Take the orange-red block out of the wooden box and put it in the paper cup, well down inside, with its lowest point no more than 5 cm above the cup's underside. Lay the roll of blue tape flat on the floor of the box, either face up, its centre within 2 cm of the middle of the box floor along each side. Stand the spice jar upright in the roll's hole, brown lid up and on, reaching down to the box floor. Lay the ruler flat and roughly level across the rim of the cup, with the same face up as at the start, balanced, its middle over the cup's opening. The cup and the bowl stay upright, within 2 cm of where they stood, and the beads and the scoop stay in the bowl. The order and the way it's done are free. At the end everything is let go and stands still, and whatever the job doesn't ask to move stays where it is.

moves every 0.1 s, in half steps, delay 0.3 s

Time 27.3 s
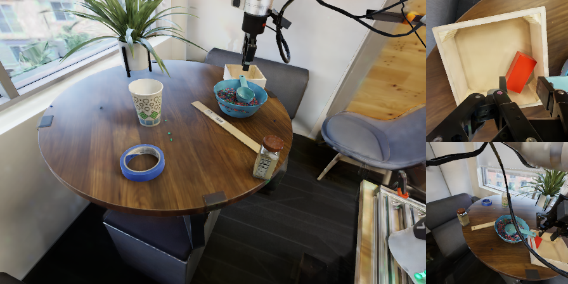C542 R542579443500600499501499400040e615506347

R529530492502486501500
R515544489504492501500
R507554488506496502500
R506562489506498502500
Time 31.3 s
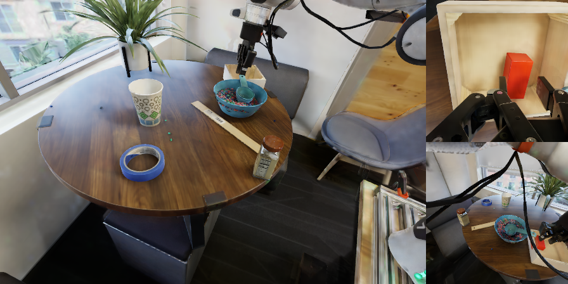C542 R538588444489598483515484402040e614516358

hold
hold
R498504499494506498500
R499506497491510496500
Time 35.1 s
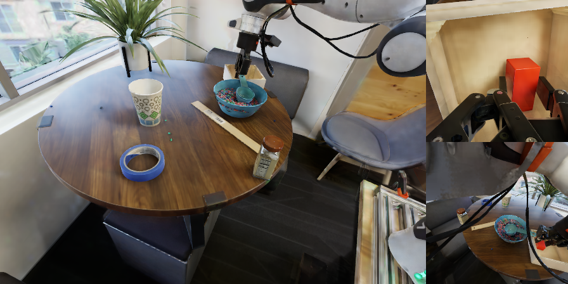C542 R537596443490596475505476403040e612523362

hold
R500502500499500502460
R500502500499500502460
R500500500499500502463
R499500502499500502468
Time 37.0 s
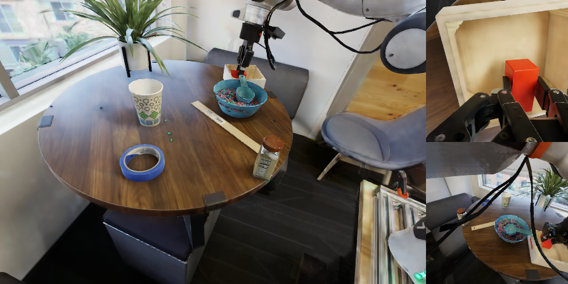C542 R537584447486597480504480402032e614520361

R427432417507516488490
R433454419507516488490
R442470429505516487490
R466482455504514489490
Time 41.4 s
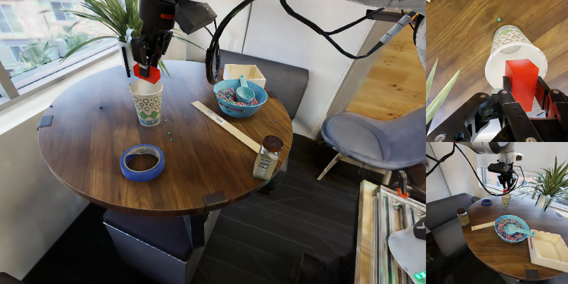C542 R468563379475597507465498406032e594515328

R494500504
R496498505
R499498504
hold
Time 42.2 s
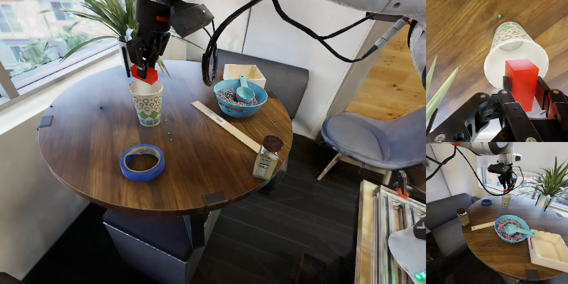C542 R466563380475596509463500407032e593517327

R504520495498498495490
R505540493497498492490
R507550494497498490490
R507552494497498490490
R507538494497498492490
R505530493498498495490
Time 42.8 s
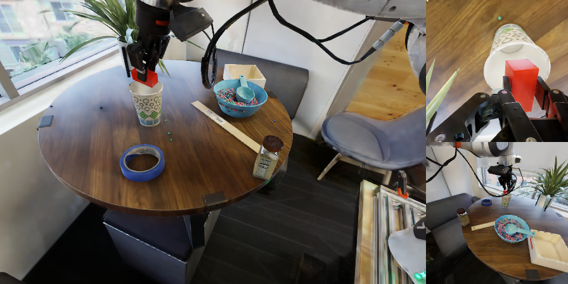C542 R466567380477597509463500407032e592518328

R502522494
R502520494497498497490
R502520494
R501520496
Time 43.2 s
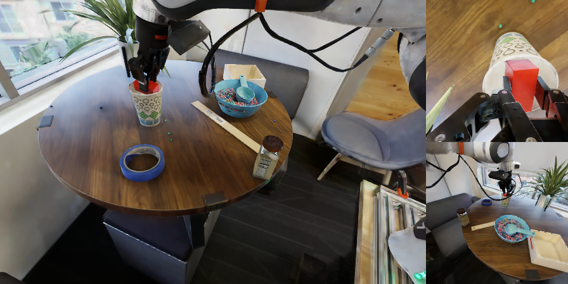C542 R467573380480598508463500407032e591520328

R500520496
R500520496497498497490
R500516496
R500510496
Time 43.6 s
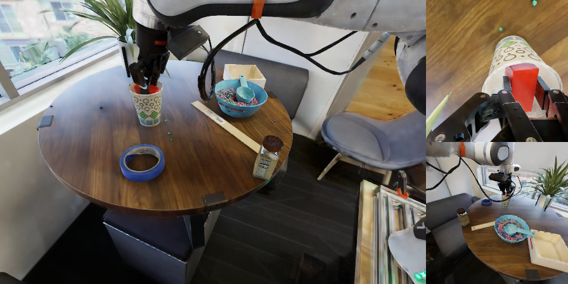C542 R467576380481598508463501407032e590521328

R500506496
R501500496498500499514
R501500496498500499505
R503498497498500499505
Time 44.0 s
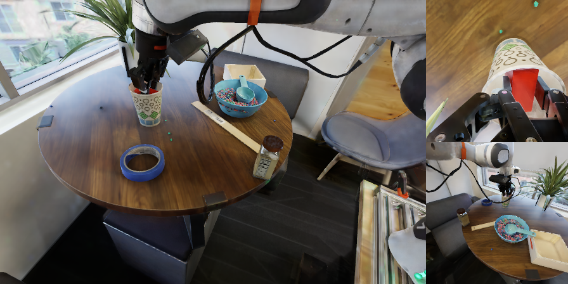C542 R466578379482598508464501407032e590522328

R503500497
R503500497
R503500497
R503500497
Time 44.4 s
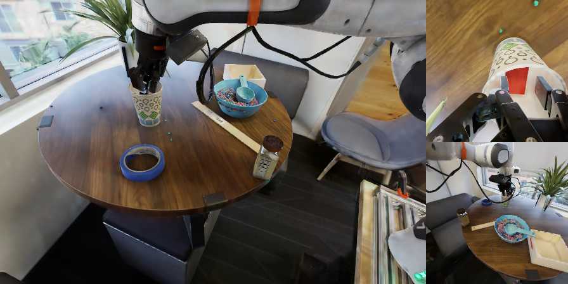C542 R466578380482598508464501407037e589522328

R503500497
R503500497
hold
hold
hold
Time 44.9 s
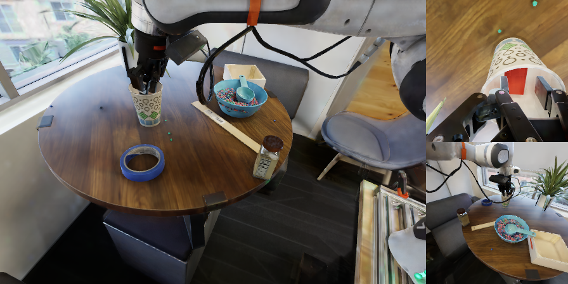C542 R466578379482598507464500407037e589522328

hold
hold
R500480500501500503500
R500460500500500504500
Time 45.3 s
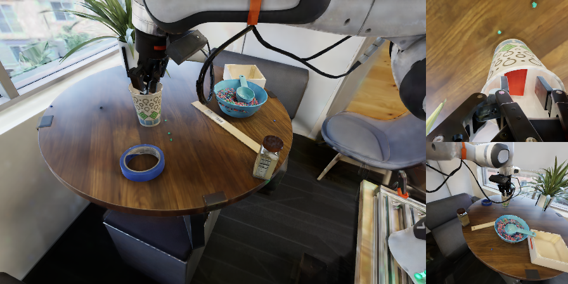C542 R467578379482598507464500407037e590522328

R505436487
R512418475
R520424448499500497500
R526436426497500492500
R525454418497500490500
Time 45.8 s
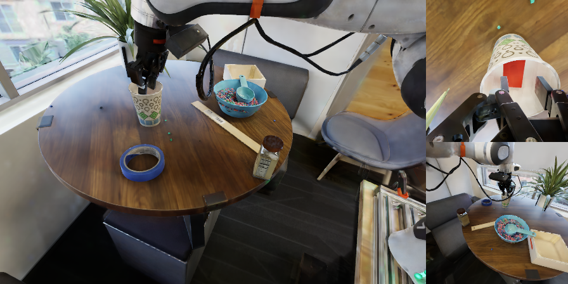C542 R466572378480598507464500407037e590521328

R525482411496500488500
R528506410496500483500
R528520421494500483500
R527542429496500483500
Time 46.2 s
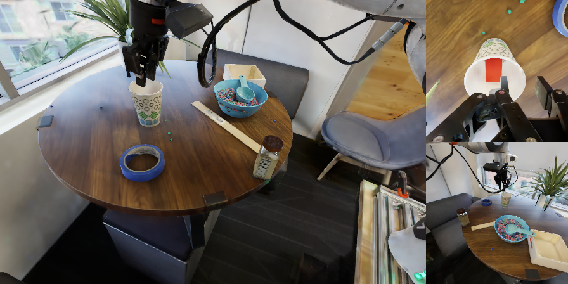C542 R469563368484598506464499407037e591517325

R524558436495500485500
R524566443496500488500
R524574449496500488500
R519570460497500490500
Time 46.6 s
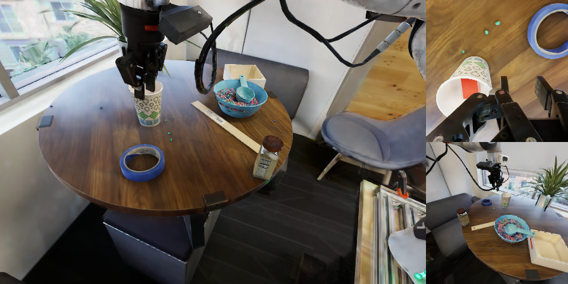C542 R471567356492600503464500407037e591517321

R516564470498500495500
R509556478499500497500
R506544483
R504536489
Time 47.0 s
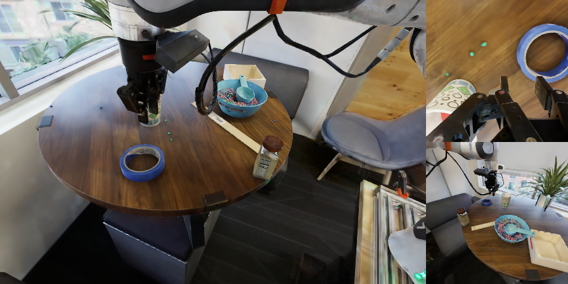C542 R474578350499600500464500407037e590517319

R502530490
R501526492
R503524493501500503500
R503522493
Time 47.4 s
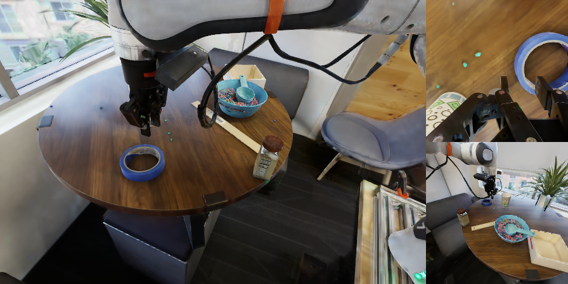C542 R474584348501600500464500407037e590517318

R502522494
R500524494
R500518496
R500512496
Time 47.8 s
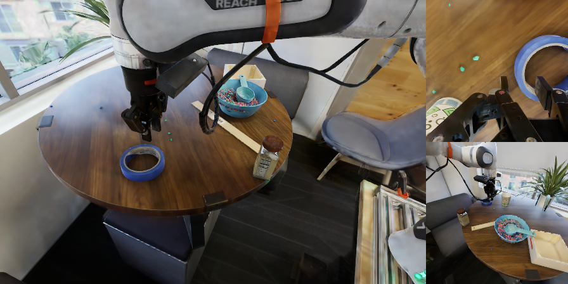C542 R475587348502600499464500407037e590517318

R500508496
R500506496
R500504496
R503504497
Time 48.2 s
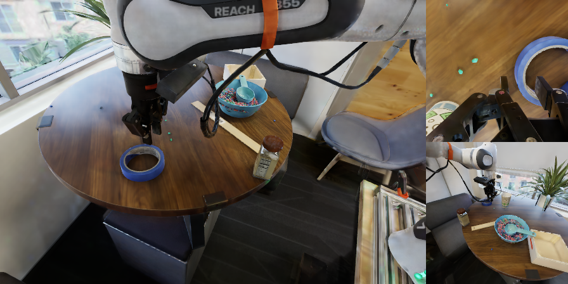C542 R475588347502600499464500407037e590517318

R507504498
R508504501
R507502503
R505502504
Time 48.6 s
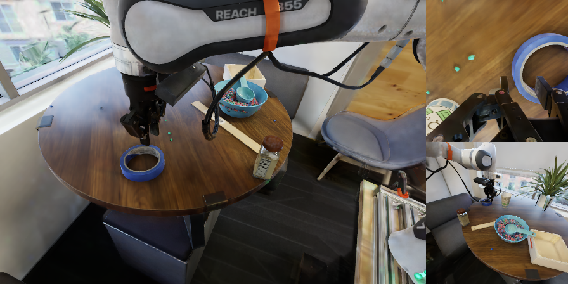C542 R474589347499600500464500407037e591516317

hold
hold
hold
hold
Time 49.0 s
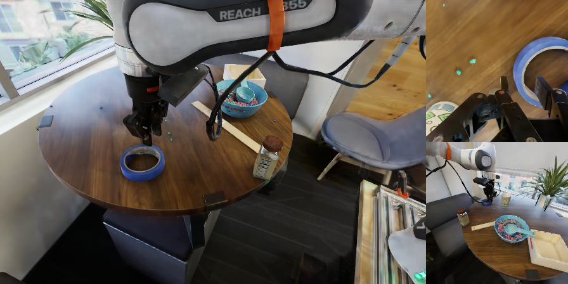C542 R475589347500600500464500407037e592514317

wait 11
R496510499
R497520497
R500526496
R500526496
R501526496
R501524496
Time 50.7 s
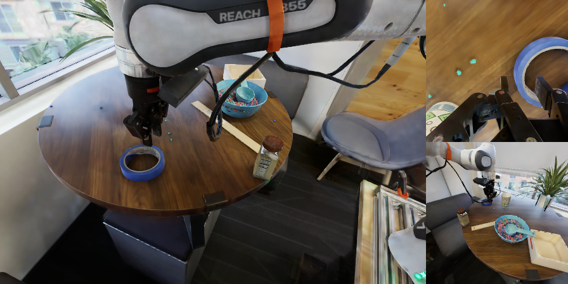C542 R475590347500600500464500407037e592515317

R503524497
R503526497
R503524497
R503518497
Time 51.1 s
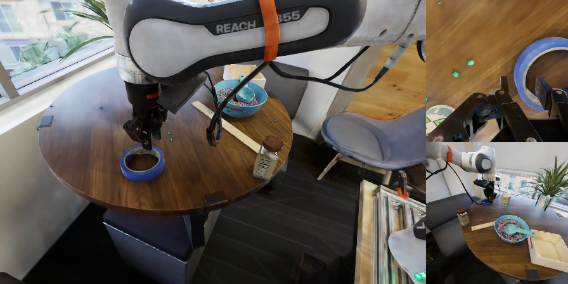C542 R474593347500600501464500407037e591515317

R503512497
R501508496
R501508496
R501506496
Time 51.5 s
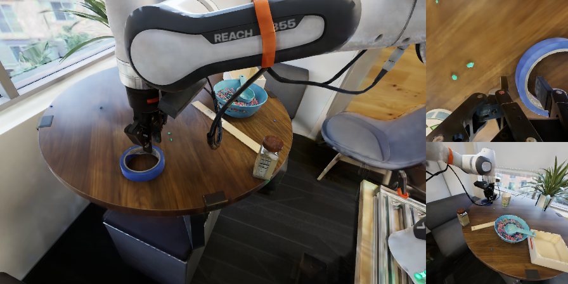C542 R474595347500600501464500407037e591515317

R501504496
R501502496
hold
hold
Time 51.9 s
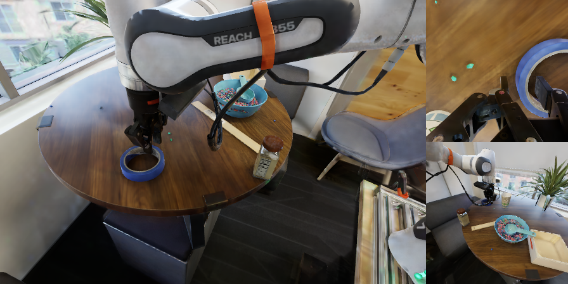C542 R475596347500600501464501407037e591516317

hold
hold
R501498498498500499463
R501498498498500499463
R501498498498500499466
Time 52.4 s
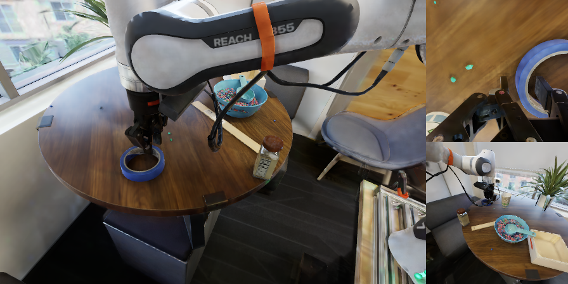C542 R475596347500600501464501407037e591516317

R501498498498500499475
R502498501498500499484
R502498501498500499487
R502498501498500499487
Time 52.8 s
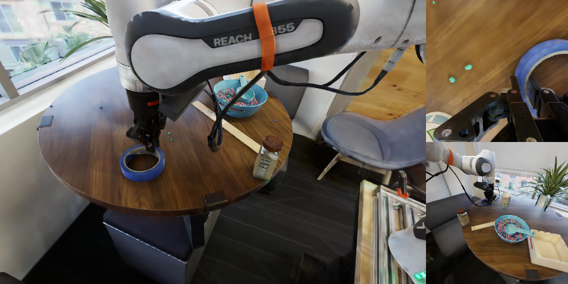C542 R475596346500600500464500407013e591515317

R502498501500500500487
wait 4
R508478507
R513460511
R536438540501504498490
R561424564
R573430579501506496490
R579444584501504496490
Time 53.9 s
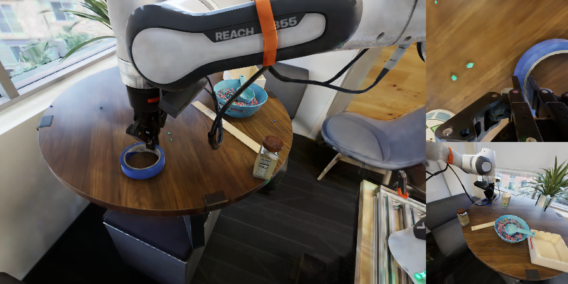C542 R475592348499600500463499407013e592514318

R579458579501504496490
R563476554
R562482551501502496490
R560482555
